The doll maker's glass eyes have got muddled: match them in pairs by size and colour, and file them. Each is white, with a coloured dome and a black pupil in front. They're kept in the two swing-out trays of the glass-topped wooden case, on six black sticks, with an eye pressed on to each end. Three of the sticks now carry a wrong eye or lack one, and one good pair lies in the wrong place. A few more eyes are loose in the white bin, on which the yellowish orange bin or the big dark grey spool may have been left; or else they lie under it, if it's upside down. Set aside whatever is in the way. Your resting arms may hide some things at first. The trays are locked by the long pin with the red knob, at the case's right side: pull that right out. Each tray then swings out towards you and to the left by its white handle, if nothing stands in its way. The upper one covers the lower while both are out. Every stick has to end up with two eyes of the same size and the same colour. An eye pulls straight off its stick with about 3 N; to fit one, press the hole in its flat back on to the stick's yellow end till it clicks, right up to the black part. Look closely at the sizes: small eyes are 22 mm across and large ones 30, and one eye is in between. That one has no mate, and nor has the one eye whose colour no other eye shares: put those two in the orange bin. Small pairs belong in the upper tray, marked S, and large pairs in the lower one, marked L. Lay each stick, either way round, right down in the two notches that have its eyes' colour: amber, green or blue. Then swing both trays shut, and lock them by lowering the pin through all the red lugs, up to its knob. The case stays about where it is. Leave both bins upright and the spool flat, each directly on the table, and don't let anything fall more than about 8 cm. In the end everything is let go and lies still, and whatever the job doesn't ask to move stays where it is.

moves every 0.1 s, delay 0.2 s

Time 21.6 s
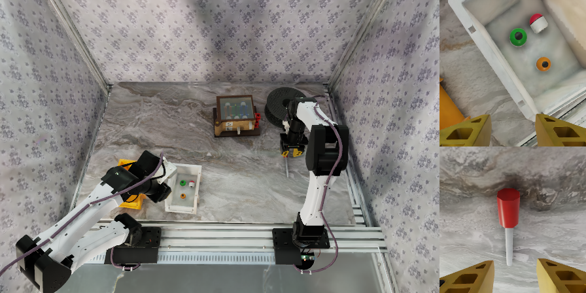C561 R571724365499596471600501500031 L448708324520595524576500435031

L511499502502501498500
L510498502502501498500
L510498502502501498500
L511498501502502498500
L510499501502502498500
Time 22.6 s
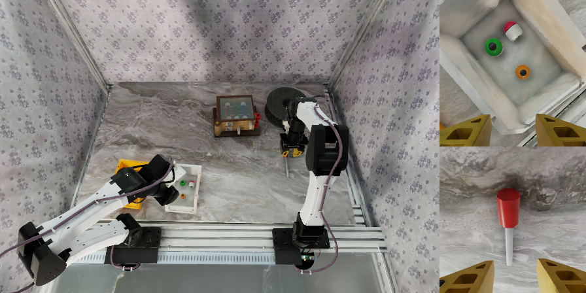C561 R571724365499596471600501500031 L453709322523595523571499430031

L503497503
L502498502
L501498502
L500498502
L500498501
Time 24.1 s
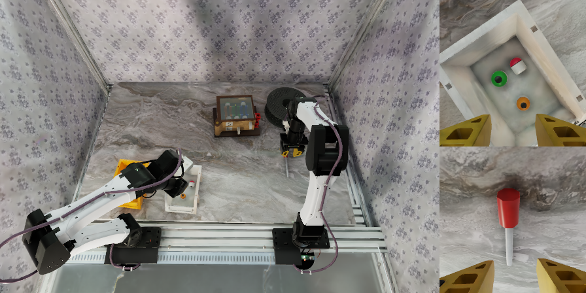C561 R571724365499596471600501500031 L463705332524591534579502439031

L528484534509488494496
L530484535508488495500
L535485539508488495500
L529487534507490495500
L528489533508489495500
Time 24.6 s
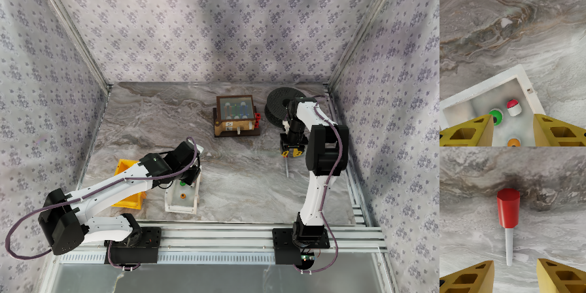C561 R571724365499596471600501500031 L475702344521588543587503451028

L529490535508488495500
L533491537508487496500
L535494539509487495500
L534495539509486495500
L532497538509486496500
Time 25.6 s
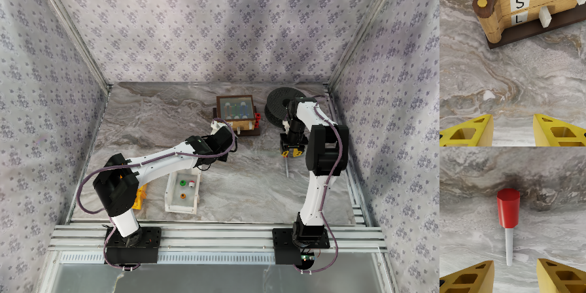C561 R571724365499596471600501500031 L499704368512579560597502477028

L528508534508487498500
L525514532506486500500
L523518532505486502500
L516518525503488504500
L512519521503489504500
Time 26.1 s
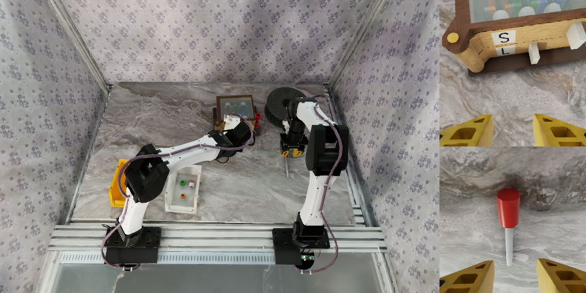C561 R571724365499596471600501500031 L512709381506574567600499492028

L509516518502491503500
L511513519503492502500
L509513516503494502500
L501516512501496503500
L496519508500497505500
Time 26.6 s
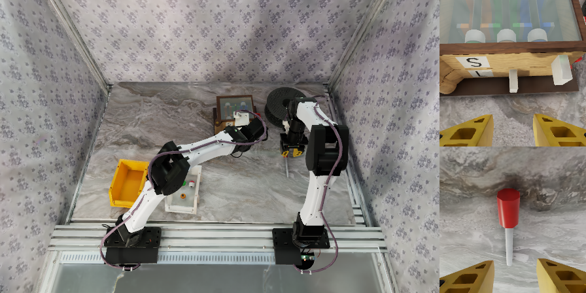C561 R571724365499596471600501500031 L520713389502571571600496502028

L495518508499498504500
L495516509500498504500
L495515510500498503500
L497513510501499503500
L498513510
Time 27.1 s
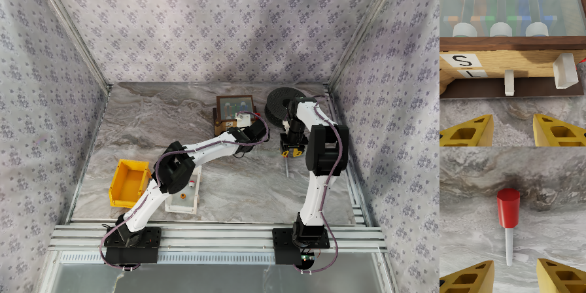C561 R571724365499596471600501500031 L521718390500572570600498502028

L498512511
L497510510
L496509510
L496507509
L495507509
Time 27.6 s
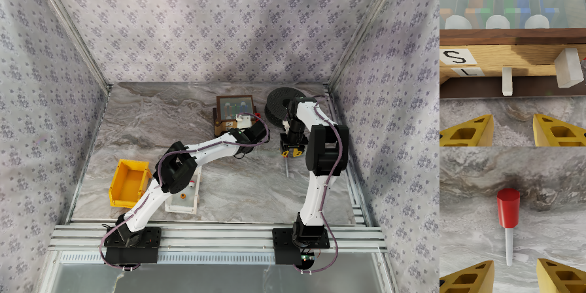C561 R571724365499596471600501500031 L521719390500571570600498502028

L495508509500499503500
L495508509500499503500
L495506508500499503500
L495503505
L497499503
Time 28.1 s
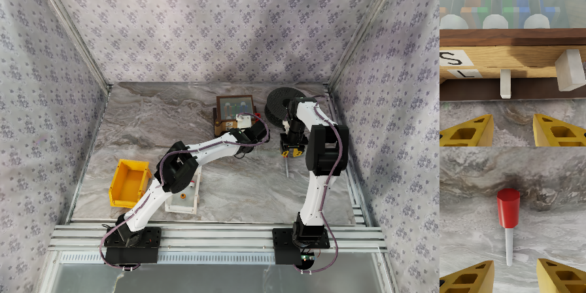C561 R571724365499596471600501500031 L521722392499572570600499503028

L499498500
hold
L499501498
L499501498
L499501498
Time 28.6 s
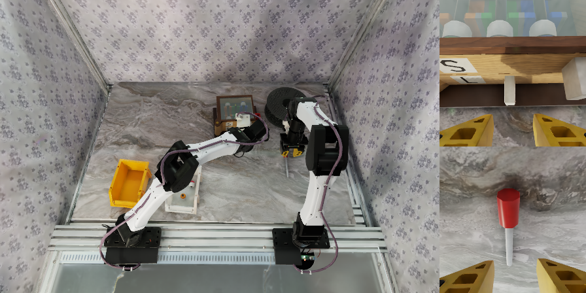C561 R571724365499596471600501500031 L520721393498571571600500503028

L499501498
L499501498
hold
hold
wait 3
L501505505
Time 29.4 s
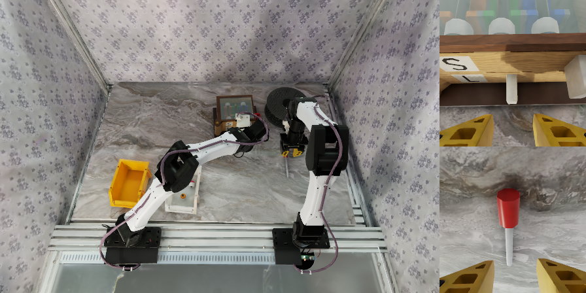C561 R571724365499596471600501500031 L520721392498571570600500503028

L502511511500500498500
L501516515
L499520519
L499518521
L502514521501500497500
L506507515501501496500
L507503510501501496500
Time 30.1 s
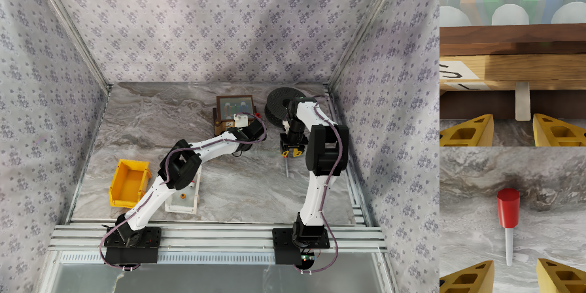C561 R571724365499596471600501500031 L518729397494572569600503505028

L506501506501502496500
L507500505501502496500
L507500505501502496500
L506500504500501496500
L505501504500501496479
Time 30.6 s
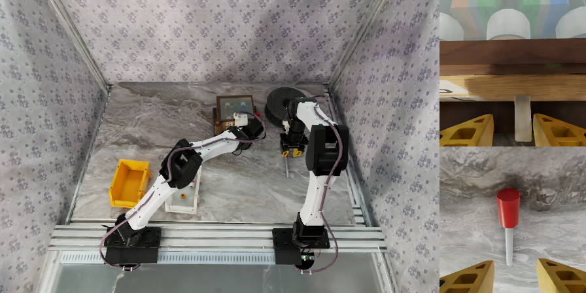C561 R571724365499596471600501500031 L518729399495571570600503504028

L504502503500501497479
L503502502500501498490
hold
hold
hold
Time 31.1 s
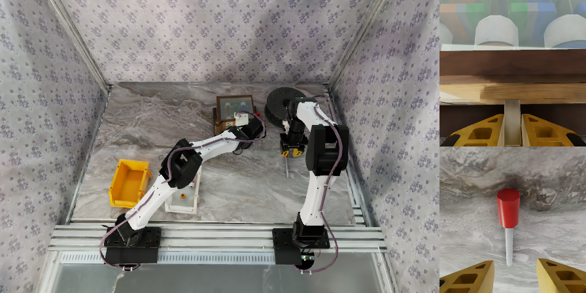C561 R571724365499596471600501500031 L520729399497571570600500503010

L502497498501506498490
L504492494502512497490
L504493489502517497504
L504493488502519497500
L504493487502520497490
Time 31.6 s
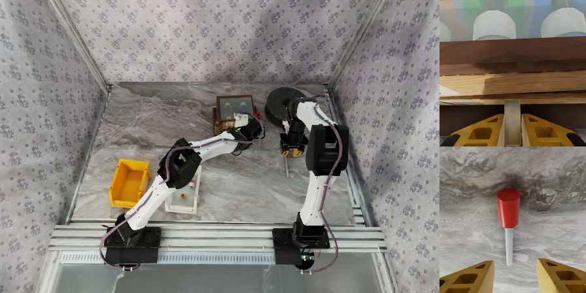C561 R571724365499596471600501500031 L520729398503571570600500496010

L503493486501521497490
L502494484501522497504
L502494482501523497500
L500494481500525498490
L499495480500526498490
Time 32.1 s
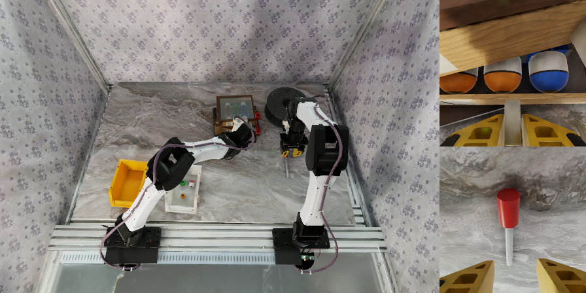C561 R571724365499596471600501500031 L519729392520570568596500472010

L497495479500527498504
L495496477500528499500
L494496476499528499490
L493497476499529499490
L491498475499529499504
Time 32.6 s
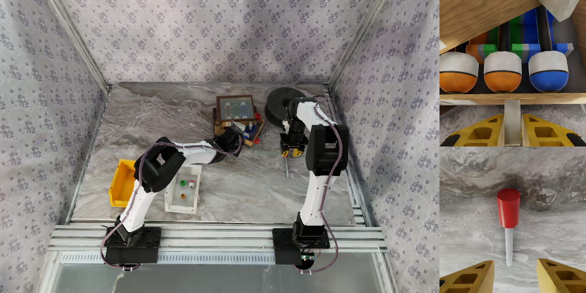C561 R571724365499596471600501500031 L516729386538570560584500446010

L489499474499530500500
L488499474498530500490
L486500474498529500490
L482504471495529502504
L479508467493529503500
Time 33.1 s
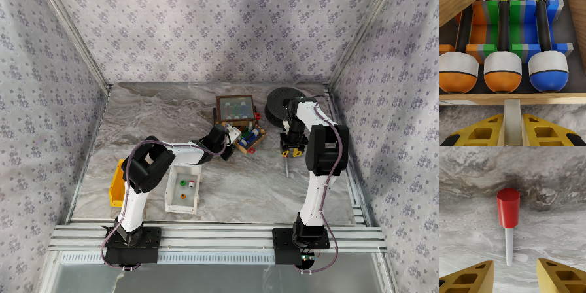C561 R571724365499596471600501500031 L511729380554570546564500424010

L478510467492528503490
L477511467492527503490
L480505473494525502504
L483499479495524501500
L484503480494522502490
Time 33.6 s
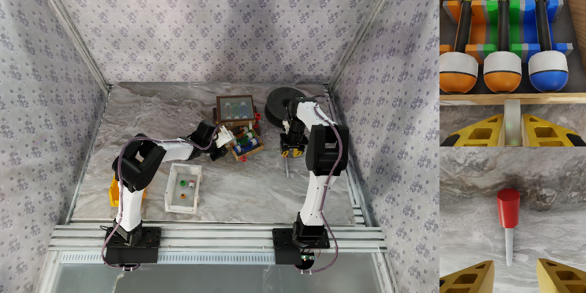C561 R571724365499596471600501500031 L505729376565571528539500408010

L485506480493519502490
L488508481493515502504
L491507485494511502500
L493505489495509501490
L495504492496507501490
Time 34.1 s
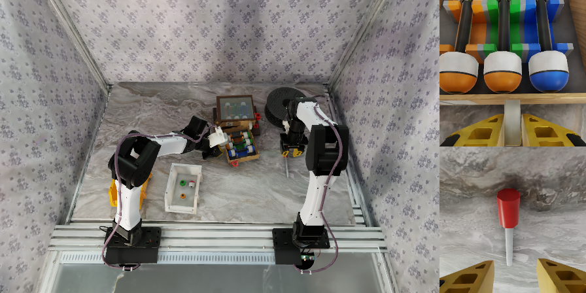C561 R571724365499596471600501500031 L500729375569571515521500402010

L496502494498506500504
L497501497499505500500
L497501499499504500490
L498501498499504500490
L499501499499503500504
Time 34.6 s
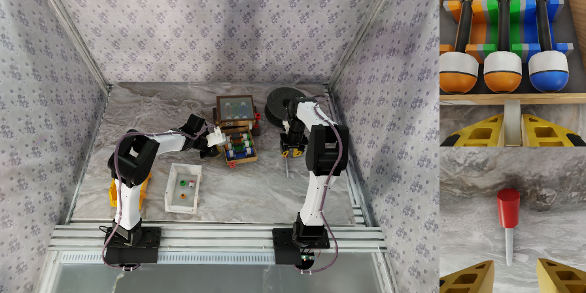C561 R571724365499596471600501500031 L499729375570571511515500401010

L499501499
L500500499499501500490
L500501499499501500520
L500501499499501500521
L500500499499501500517
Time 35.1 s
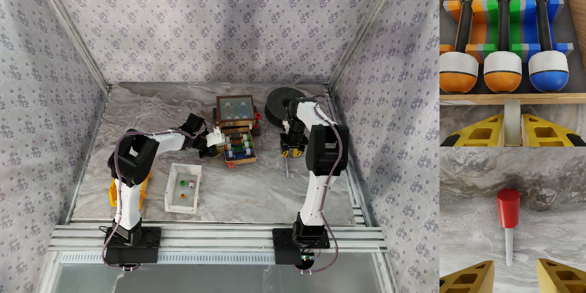C561 R571724365499596471600501500031 L499729375570571509513500401013

L500498497
L501497497
L501497496
L501497497
L501497497
L501497497
L501497497
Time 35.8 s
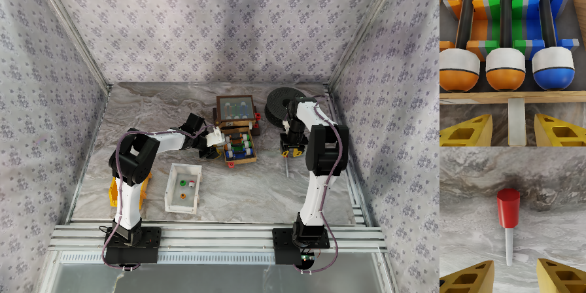C561 R571724365499596471600501500031 L498730375570571509513500401030

L501497498
L501497498
L501496498
L502496499
L502497499
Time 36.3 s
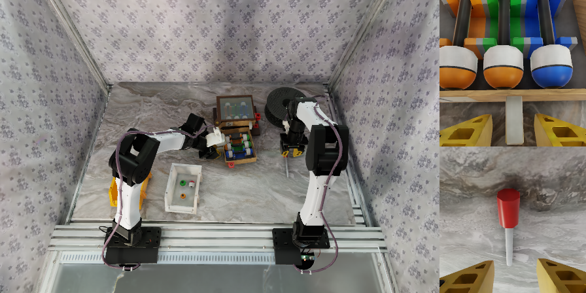C561 R571724365499596471600501500031 L498730375569572508513499401030

L501497499
L501497499
L501497500
L501497500
L500497500
L500497500
L500498500
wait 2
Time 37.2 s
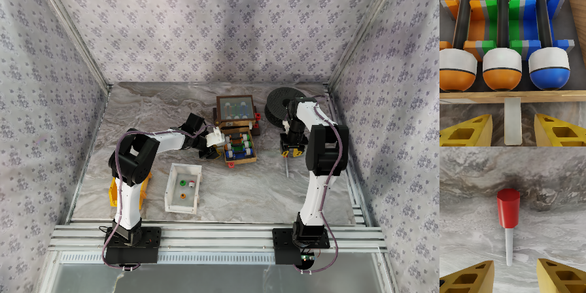C561 R571724365499596471600501500031 L498729375570571508513499401030

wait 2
R489500504502492501500 L495494495
R479499509504484502500 L490487491
R472498514506477504500 L484482488498500501500
R469498518508472504500 L478482488497500501500
R472499516508471504500 L468489497498497504500
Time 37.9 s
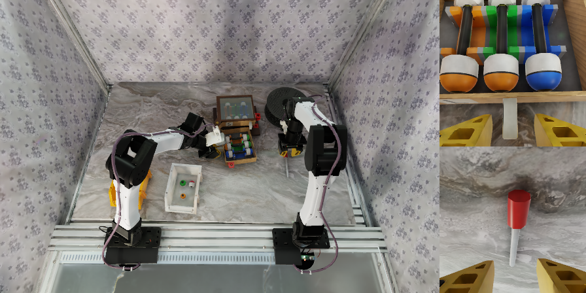C561 R566724366500596473600502510031 L498724373571570509512501401030

R474500514506471504500 L460497502499493507500
R478501511505474503500 L457498508501490508500
R481502510504477503500 L456496513502489507500
R484504508503479502500 L456494519504488507500
R489504507502485501500 L465499515503490507500
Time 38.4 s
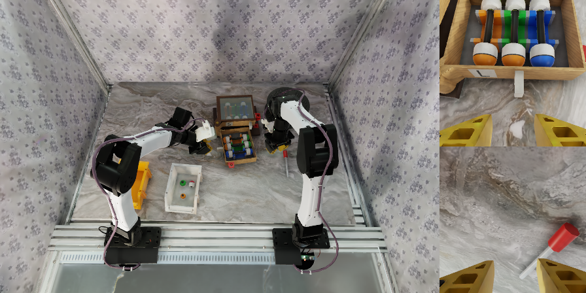C561 R556723370503598480591506541031 L486716376569570516520502402030

R487504508502484501491 L464503514502490507500
R485503508502482501491 L461505514500489506500
R484503508502482501495 L458506515500489506500
R480501508503479502500 L467507511500491505500
R477500509504477502500 L481509504499495505500
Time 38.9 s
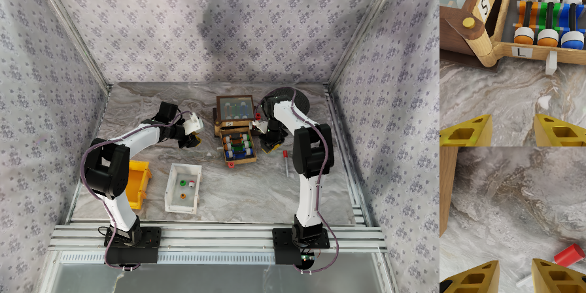C561 R550723371504598482581508558023 L474712384565570528533506406030

R474499510504474503500 L491510499499498505500
R472499511504472503500 L492511498499498505500
R473500511504472503500 L492510499499498505500
R474500510504472503500 L493510499499498505500
R473500510504472503500 L494508499500499504500
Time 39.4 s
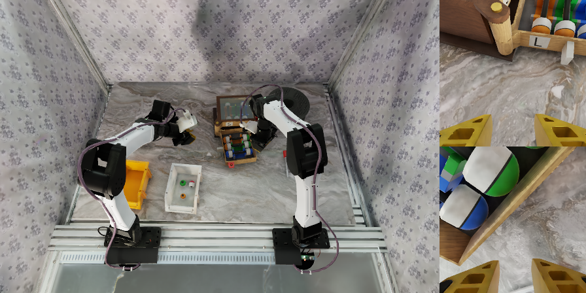C561 R540722374504599487561508579023 L471712385564571529536506407030

R472499511505472504500 L495507499500499503500
R471499510505472505500 L497505500
R470499509504472505500 L499501501
R470499510504472505500
R470500511504472504500
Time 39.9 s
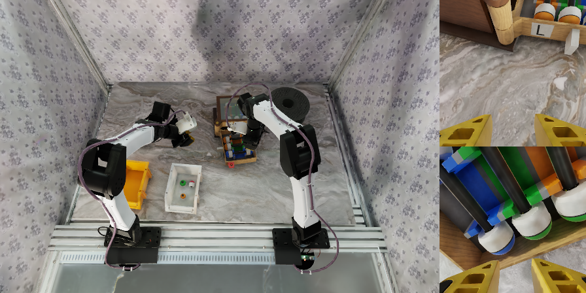C561 R530720376503600492532506594023 L469714384561574530537507407030

R471500510504472504500
R471500510505472504500
R479501507504479503500
R482499509505482503500
R484497511505485503500
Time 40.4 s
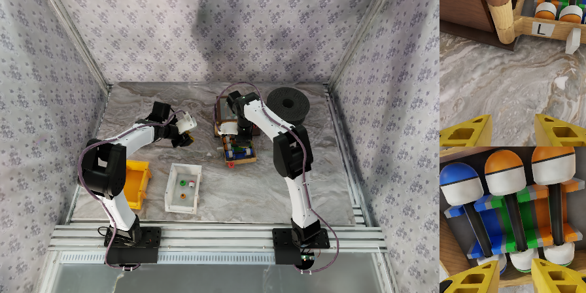C561 R521719379501600498502502600023 L469714384561574530537508407030

R484497513506487504500
R488502507504490503500
R493507502501493501500
R495509498500495500500
R497512496499497500500
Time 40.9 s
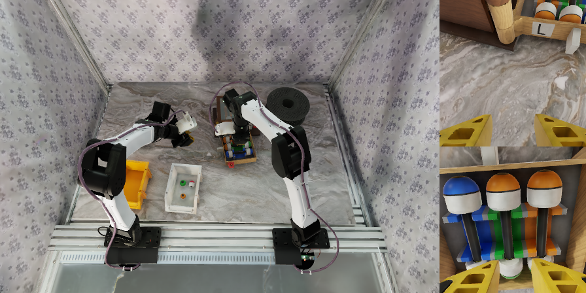C561 R518717382499600502490498599023 L469714384561574530537508407030

R498514494498497499500
R499514494497497499500
R498511496498497500500
R498510496
R498510496
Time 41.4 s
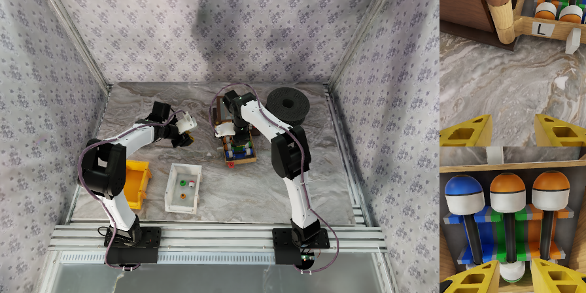C561 R518719381500600501488499599023 L469714384561574530537508407030

R497510497
R497509498
R497509498
R497508497
R497506498
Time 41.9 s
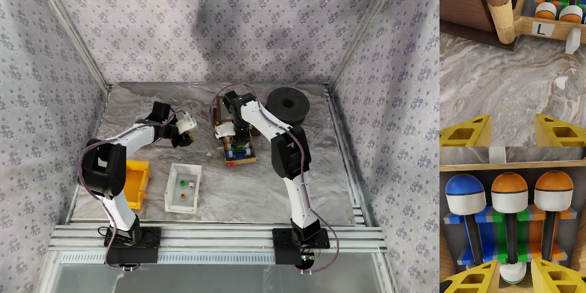C561 R519720381500600500488500599023 L469714384561574530537508407030

R497503499
R498501500
hold
hold
hold
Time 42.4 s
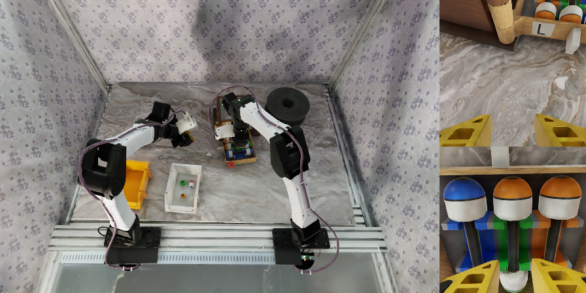C561 R518721380500600500486500599023 L469714384561574530537508407030

hold
R499504500
R498509501501499500500
R498514501
R498517501
R498517501500500500500
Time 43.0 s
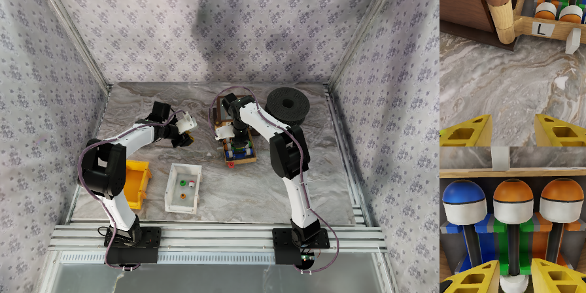C561 R518724380499600499486501599023 L469714384561574530537508407030

R499517501
R499511501
R499505501
R498500503
R499499502
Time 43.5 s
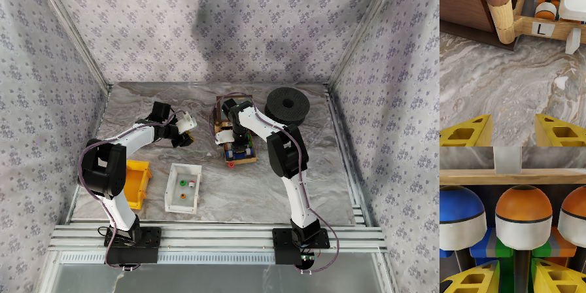C561 R518729379500600498486502599023 L469714384561574530537508407030

hold
hold
R500499500500500500477
R500499500499500500477
R500499500499500500491
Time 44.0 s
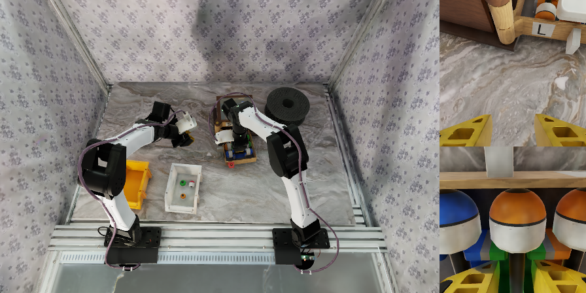C561 R517729380499600499486501599009 L469714384561574530537508407030

R500499500499500500491
R500499500499500500491
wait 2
L510489499502502495500
L521478498505504490500
L527470498508506487500
R502485497 L528469491510507484500
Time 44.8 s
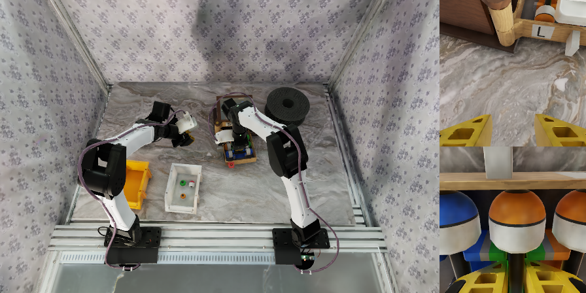C561 R517729380499600499486501599010 L470713385563571530536508407030

R503470495 L528472482510509482500
R504464495 L523482478508508484500
R505458494500500499491 L522485476508509482515
R506455493 L523483475510511480515
R502449496502500501491 L523486473511512477508
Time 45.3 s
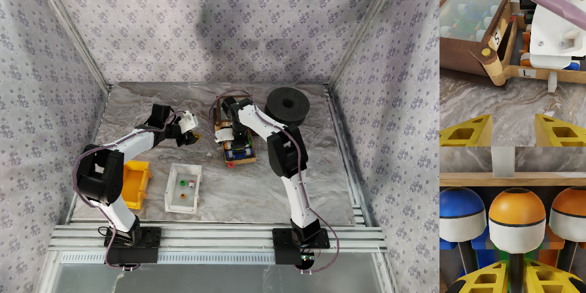C561 R517725379500600496486504599010 L479704381578554532530512405037

R500447497503500503491 L524488473511513475500
R496456499504499510491 L523486474512514474500
R495468499505498516491 L522484475512514474500
R494470492503497521491 L520487475511514476500
R493467490503496525491 L518488474510513477500
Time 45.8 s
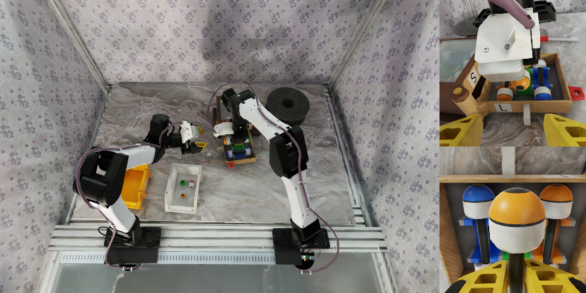C561 R515716378495600495484504599010 L486700372594525524520516403044

R490462491504496528491 L517498475505510482500
R488460490505495529491 L515508475500508487500
R489468488503495526491 L507506485498502492500
R491477486502495522491 L499500496498497496500
R493483492503496516491 L496498501498495498500
